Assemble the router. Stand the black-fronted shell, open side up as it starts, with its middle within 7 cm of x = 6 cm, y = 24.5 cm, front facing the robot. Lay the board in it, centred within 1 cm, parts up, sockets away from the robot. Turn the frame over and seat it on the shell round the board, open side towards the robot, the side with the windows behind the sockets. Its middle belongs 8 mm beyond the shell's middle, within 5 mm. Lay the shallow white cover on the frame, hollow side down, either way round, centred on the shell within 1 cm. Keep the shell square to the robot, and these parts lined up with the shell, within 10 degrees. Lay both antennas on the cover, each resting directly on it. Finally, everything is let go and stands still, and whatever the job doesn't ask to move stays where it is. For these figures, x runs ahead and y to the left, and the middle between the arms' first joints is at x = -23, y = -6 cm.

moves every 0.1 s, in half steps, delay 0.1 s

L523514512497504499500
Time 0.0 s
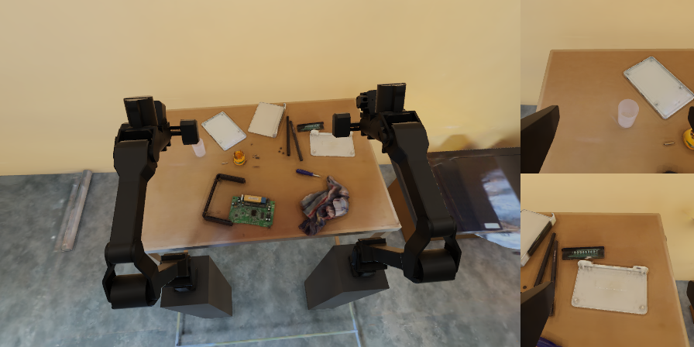C559 R574655385496565576600498507086 L438650376493560579600502508087

L544530522497506497500
L572548537495510498500
L586556544493512499500
L597558548493514499500
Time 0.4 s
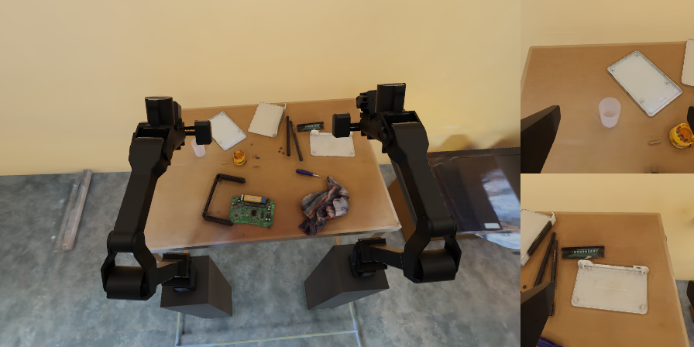C559 R574655385496565576600498507086 L449657381498563578600501502086

L597558548492512497500
L597558550493512499496
L597556548493514499500
L597554548493514499482
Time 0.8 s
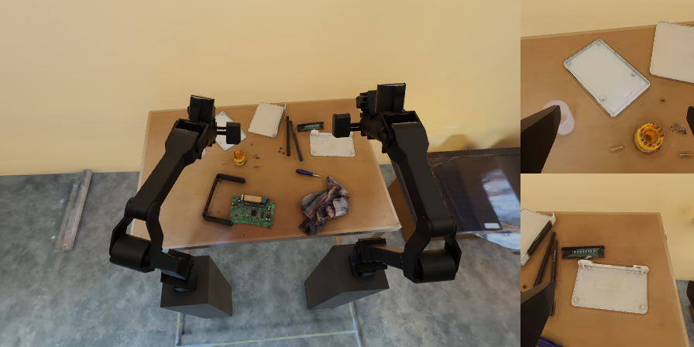C559 R574655385496565576600498507086 L468669390505567574600500493082

L599554549493514499488
L597556550494512501479
L597556550494512501489
L597556550494512501486
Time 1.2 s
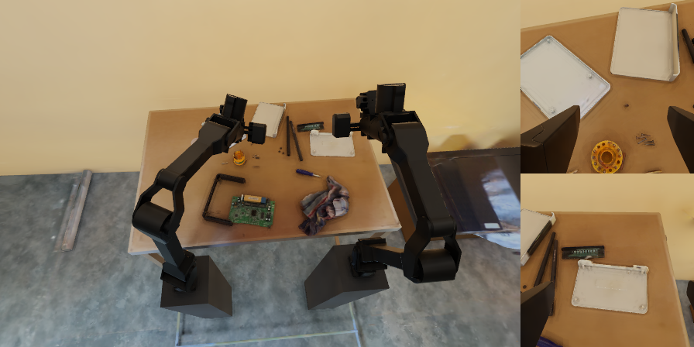C559 R574655385496565576600498507086 L488681400512571569599500483051

L597552550494514501500
L599544549494514501495
L600538551494514501500
L581526542496510502500
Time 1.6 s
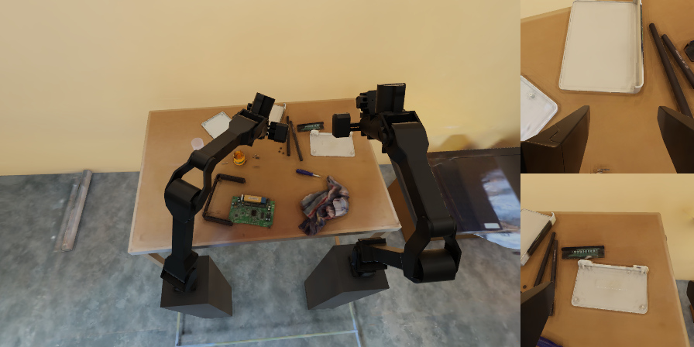C559 R574655385496565576600498507086 L507693410517575564597500474046

L559516531496508502500
L529506516
L509500505
hold
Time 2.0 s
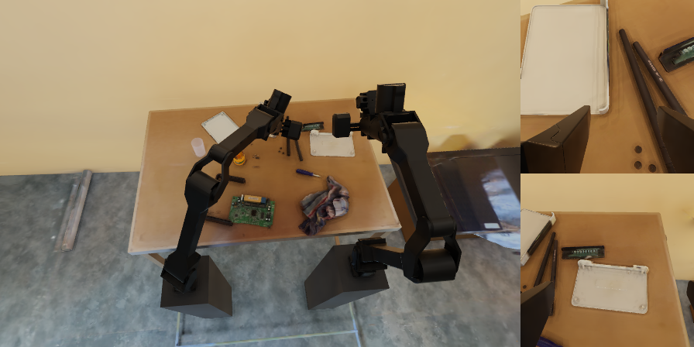C559 R574655385496565576600498507086 L518696415519577561595500470045

hold
L502520514500498500494
L504542529497498499494
L505562542497498499492
L506566545497500499494
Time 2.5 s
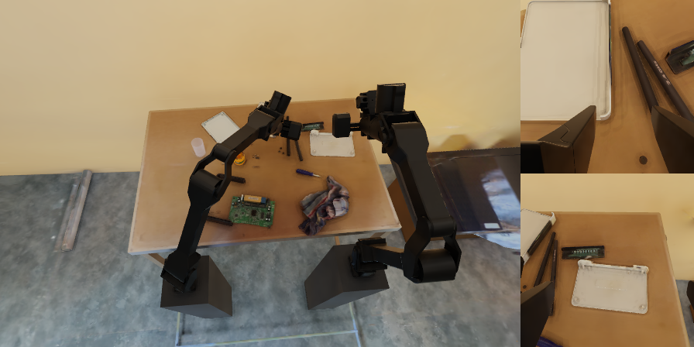C559 R574655385496565576600498507086 L518702418519577561596500471036

L506556539498500501494
L504542529
L508528523
L506524519
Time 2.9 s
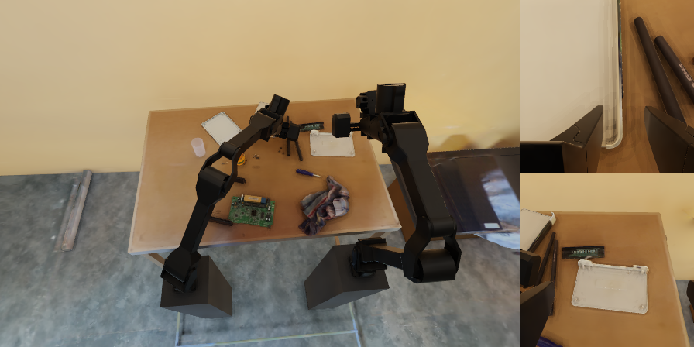C559 R574655385496565576600498507086 L519713425518578560596500471028

L505520517
L507518517
L504510514
L502504504
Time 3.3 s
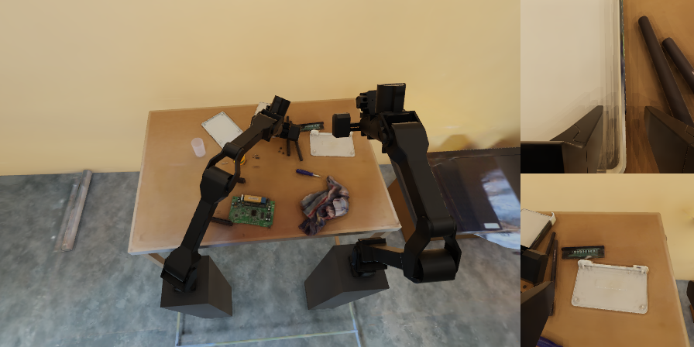C559 R574655385496565576600498507086 L520717428518578560596500471028

hold
hold
hold
hold
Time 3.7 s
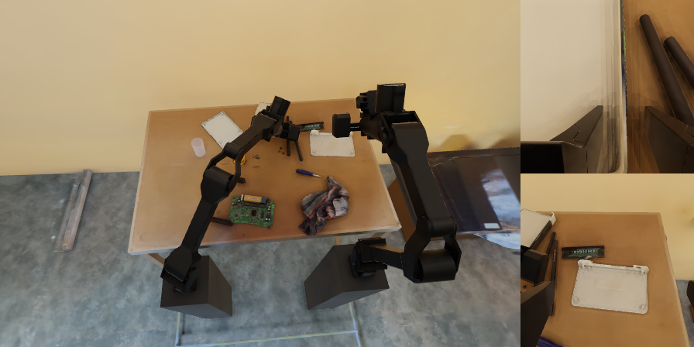C559 R574655385496565576600498507086 L520718429518578560596500471028

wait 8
L502500499500500500472
L502500499500500500472
L500500500500500500486
hold
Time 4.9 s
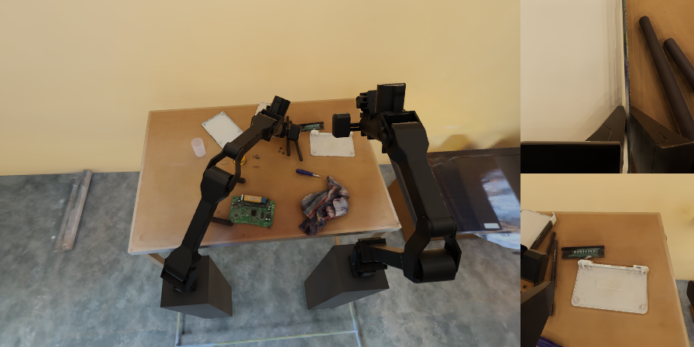C559 R574655385496565576600498507086 L520718429518578560596500471001

hold
hold
L501472493
L500440485
L491416473499502503499
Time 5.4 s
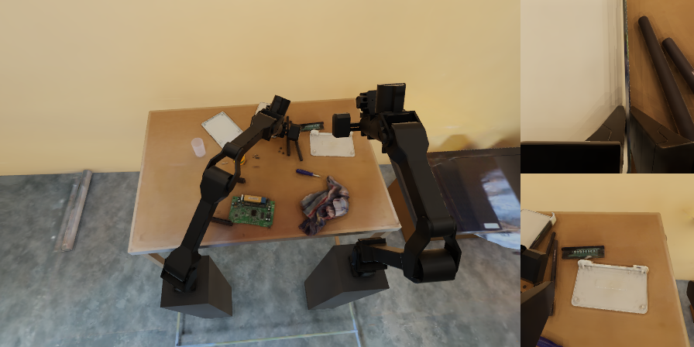C559 R574655385496565576600498507086 L520715428518578559596500471001

L483410466497504508499
L451420447491512519499
L424432434487520530499
L410446427482524534499
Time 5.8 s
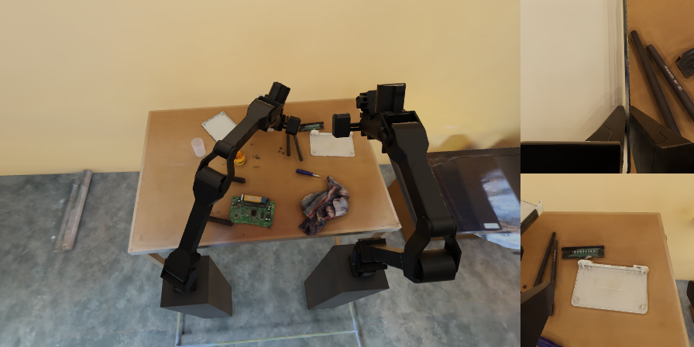C559 R574655385496565576600498507086 L514698420515582555593507465001

L411452429480526530499
L430464443483522522499
L447474457487516516499
L474486479493508509499
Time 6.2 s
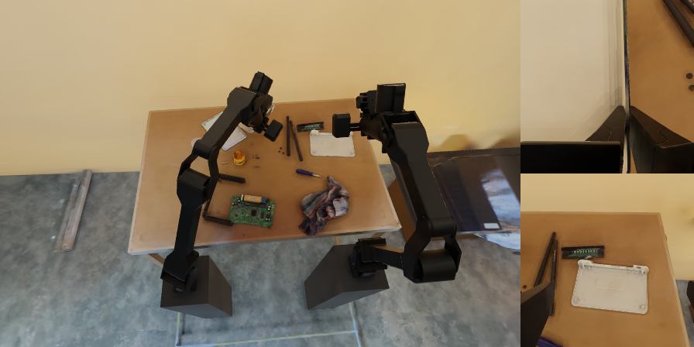C559 R574655385496565576600498507086 L498688408508590543584517448001

L491496493
hold
hold
hold
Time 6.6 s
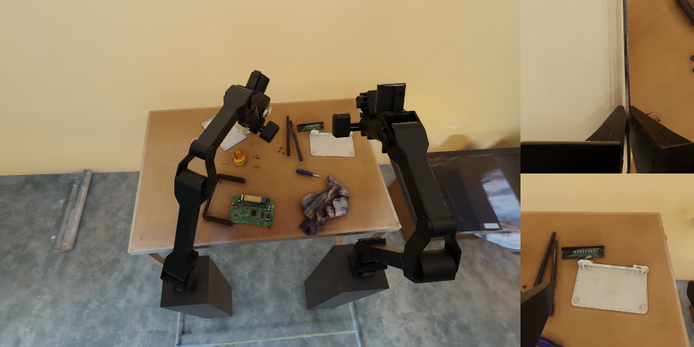C559 R574655385496565576600498507086 L496686406507591541582518446001

hold
L480488483493506505499
L456474464489514509499
L430456443481522512499
L414452430477528517499
L403458422475534513499
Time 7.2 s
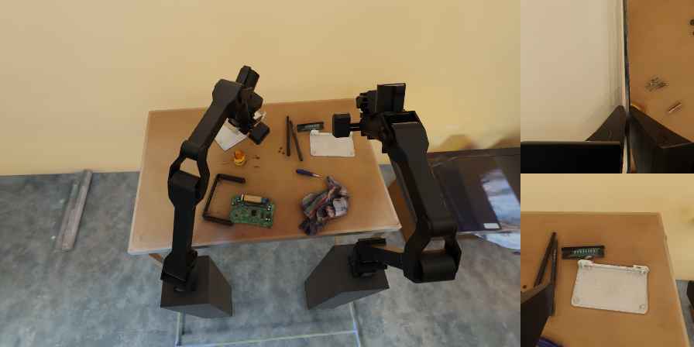C559 R574655385496565576600498507086 L486680398505595531575518436001

L400470419475534508499
L399484421480534500499
L397496422483536496499
L399512421487536490499
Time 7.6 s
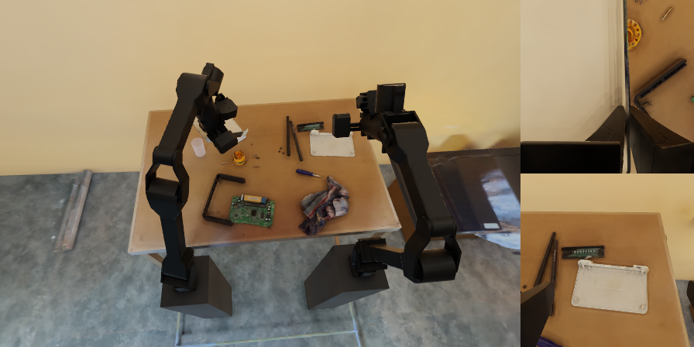C559 R574655385496565576600498507086 L466674383508599515557508418001

L401520421488534488499
L403530420491532484499
L406536423494530481499
L407544424498528479499
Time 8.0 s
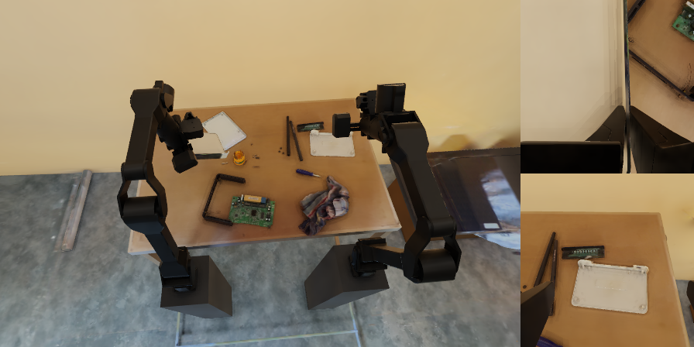C559 R574655385496565576600498507086 L446678367521598505537497407001

L406546427500526478499
L410558427503524477499
L415564428505524476499
L421572432509520475499
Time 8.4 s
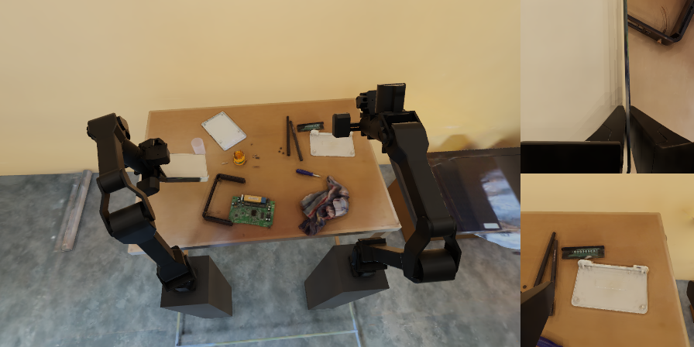C559 R574655385496565576600498507086 L427688352538593501520493402001

L428578437513516475499
L451574456511510480499
L468566470507508486499
L488558488503504492499
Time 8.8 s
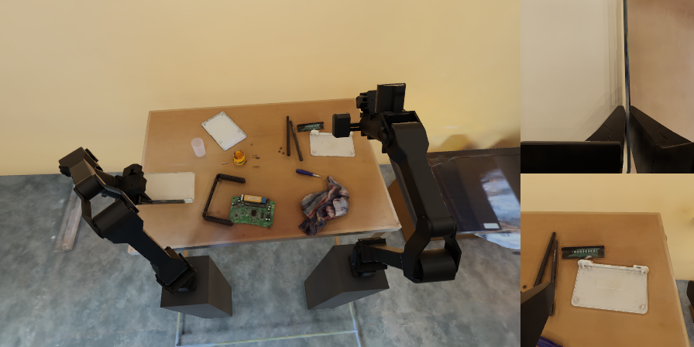C559 R574655385496565576600498507086 L415702341552585504510499400001

L496554495
L500540500
L500528500
L500524500
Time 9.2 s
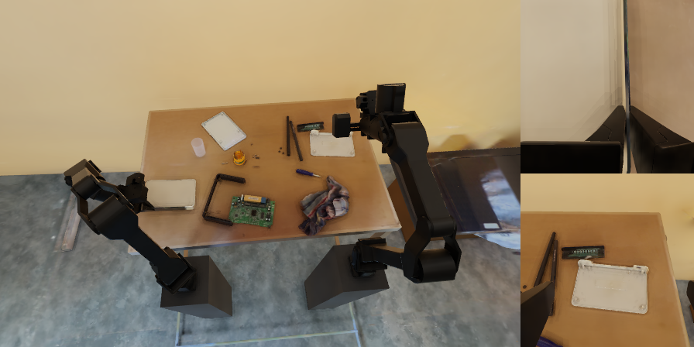C559 R574655385496565576600498507086 L414712340554584505509500400001

L500524500
L500522500
L500524500
L498514501
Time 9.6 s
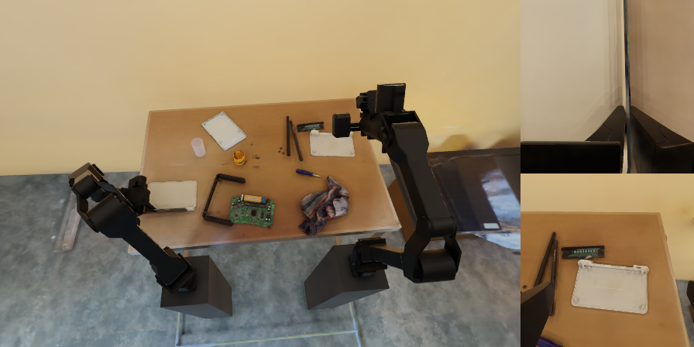C559 R574655385496565576600498507086 L414716340554584505509500400001

L500506500
hold
hold
L502500499500500500519
L502500499500500500519
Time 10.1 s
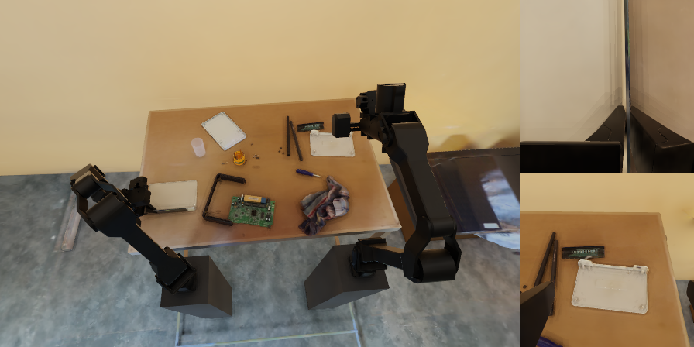C559 R574655385496565576600498507086 L414718340554584505509500400003

L500500500500500500516
hold
hold
hold
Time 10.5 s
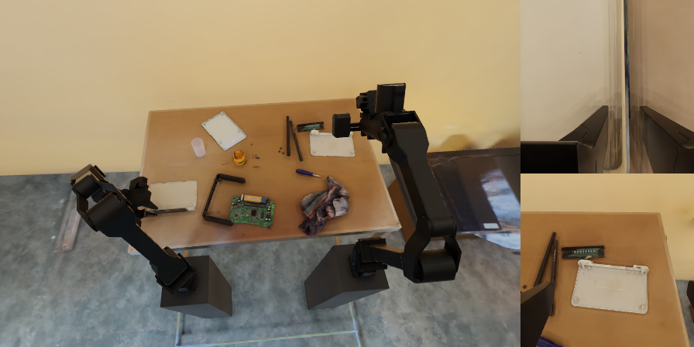C559 R574655385496565576600498507086 L414718340554584505509500400021

hold
R479518502497492499500 L488472498500500500504
R458538503496484500500 L479446496
R430562504493476499500 L483432501494490507508
R415576506490470498500 L494432502488480512505
R409584506490466498487 L514444507481462517500
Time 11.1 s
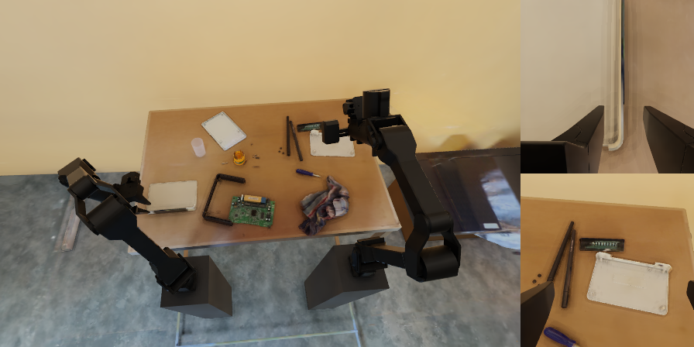C559 R564663386487568572598498519086 L411708340552585505513498401028

R413584505490468498487 L528454510476450521500
R410586504490468498479 L538458517475436524500
R408584502490468498486 L539454520479428526500
R410582504492468497477 L540452522489420524507
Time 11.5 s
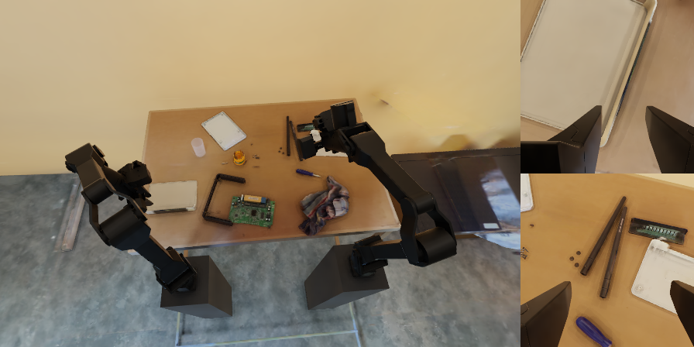C559 R546680386473573563591499541055 L416698343535593506548487413029

R413580505492468497495 L542452521494418522508
R432564503493476499492 L537456521503420516507
R449548502496482500507 L536458519507424512500
R476524499497490499500 L529466516511436506500
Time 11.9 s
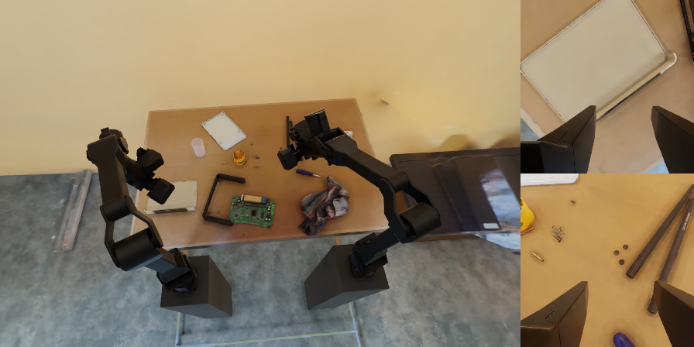C559 R531694387462576553582500558041 L424688347515598515588494452038

R492510497 L526474515512446502500
L515484511509462501500
L512488508506474499500
L506496504502488499500
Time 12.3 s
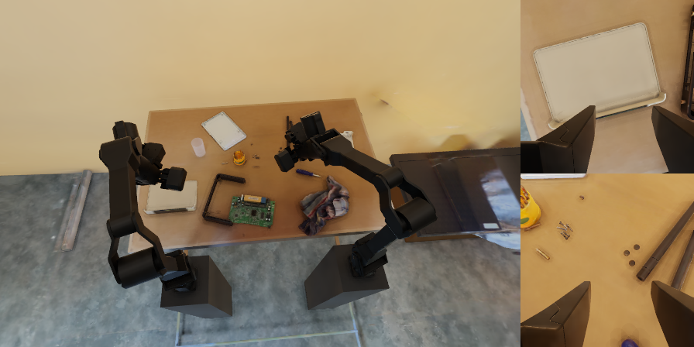C559 R529696387461577551580501560039 L428684349505597524599499484038

L501498502
hold
hold
hold
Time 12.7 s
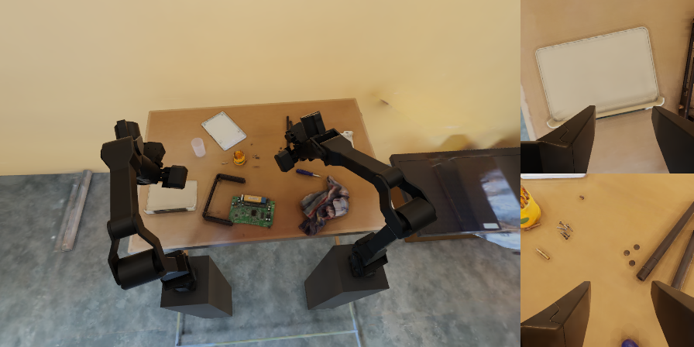C559 R529697387461577551580501560039 L429683350504597525599499487038

hold
L532506493497500499500
L564512486495500498500
L604520478491498495500
L621524472491498495500
L631528470490498498500
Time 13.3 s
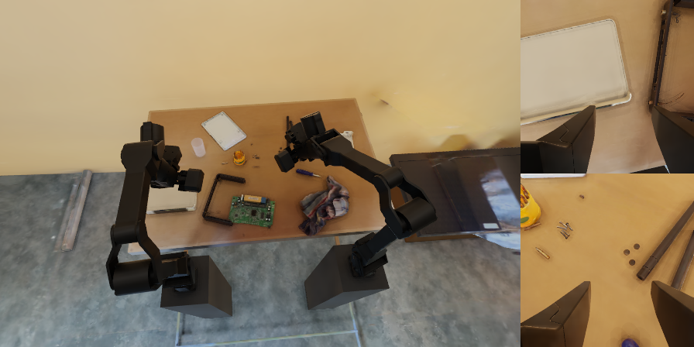C559 R529697387461577551580501560039 L444686347505598521599497487038

L630528473491498499500
L631528475492498501500
L630530473494498501500
L631530477
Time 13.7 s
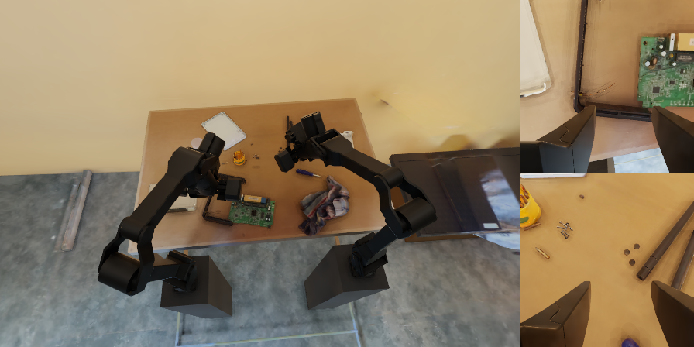C559 R529697387461577551580501560039 L470691341504599514599498488038

L630530477497498503500
L604524484
L580518488
L537510495
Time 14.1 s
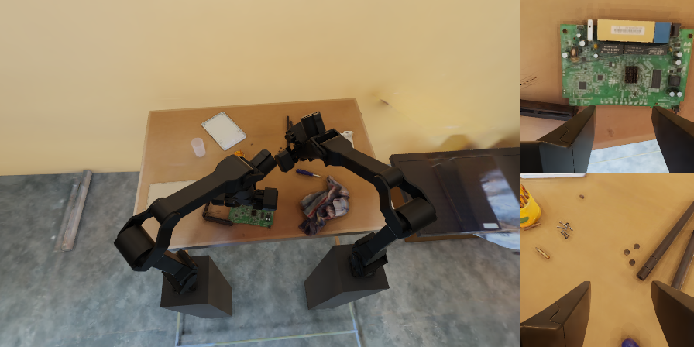C559 R529697387461577551580501560039 L493697336501599513599500489038

L512504497
hold
hold
hold
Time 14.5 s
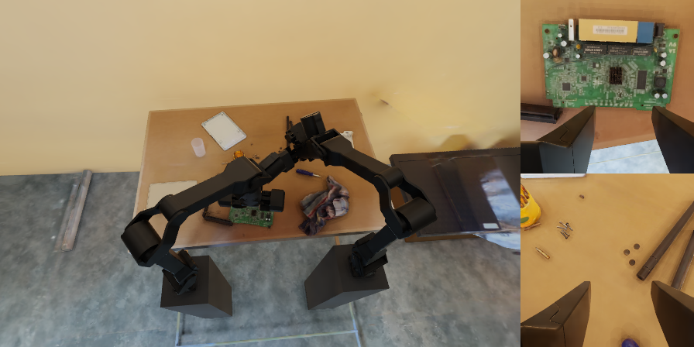C559 R529697387461577551580501560039 L496698336501599513599500489038

L500528504500502500496
L501558513
L502576514500504500490
L502578514501504502500
L500560511501504502495
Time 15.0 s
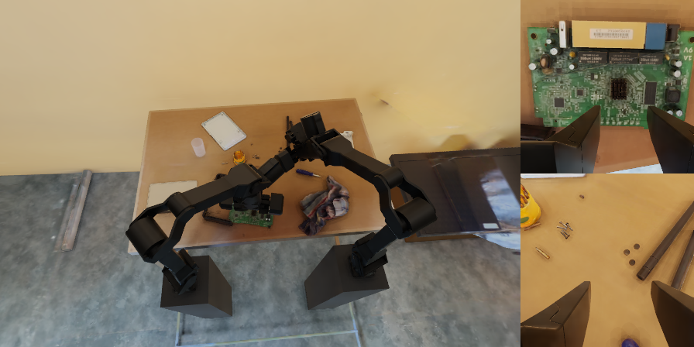C559 R529697387461577551580501560039 L496709338501599513599501487028

L501540506
L502526506
L502526504
L502516504
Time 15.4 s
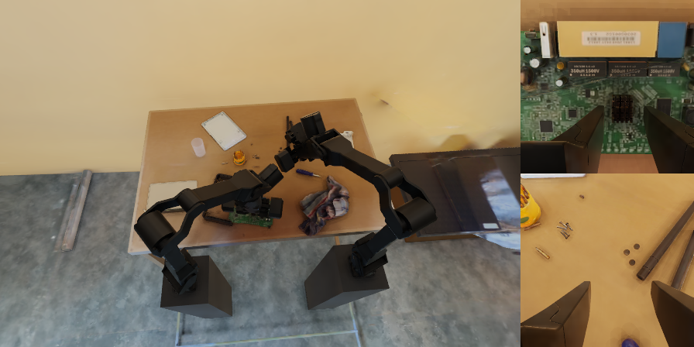C559 R529697387461577551580501560039 L496717339501599514599501486027

L500508500
hold
hold
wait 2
L500500500500500500473
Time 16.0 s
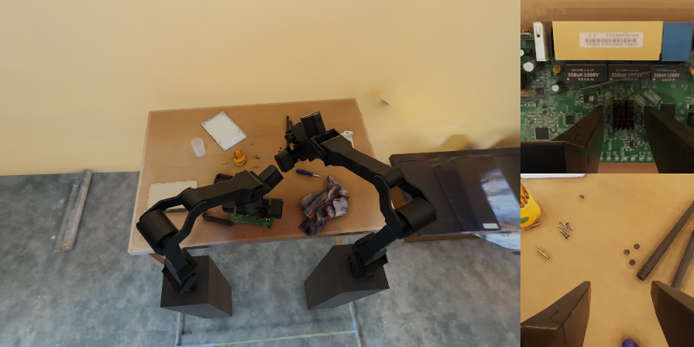C559 R529697387461577551580501560039 L496719339501599514599501486027

L500500500500500500473
L500500500500500500487
L500500500500500500488
L500500500500500500488
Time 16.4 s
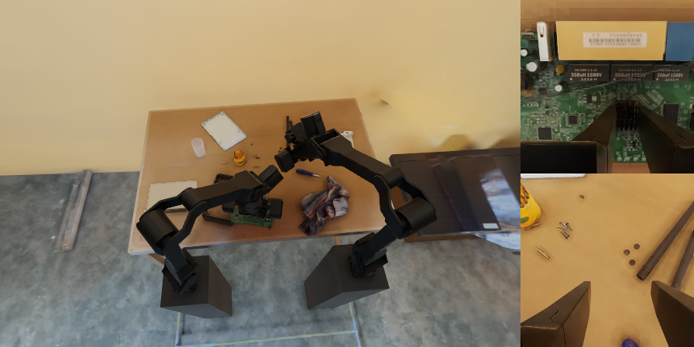C559 R529697387461577551580501560039 L496719339501599514599501486012

L500500500500500500488
L500476504
L501448506
L474432511501498497490
L444434511500494500490
R482502477500494500500 L404460515500492500490
